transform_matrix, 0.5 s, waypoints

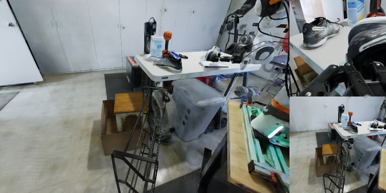R 328 -487 99, 97 19 -17, 17 -98 -11, 26. Camera 339 676 370, 40 -73 -55, -86 -50 4
matrix: 0.183 0.169 0.968 0.328 -0.077 -0.980 0.186 -0.487 0.980 -0.109 -0.166 0.099; gripper: 0.026

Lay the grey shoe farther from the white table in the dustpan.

matrix: 0.187 0.177 0.966 0.327 -0.091 -0.976 0.196 -0.485 0.978 -0.124 -0.166 0.053; gripper: 0.000
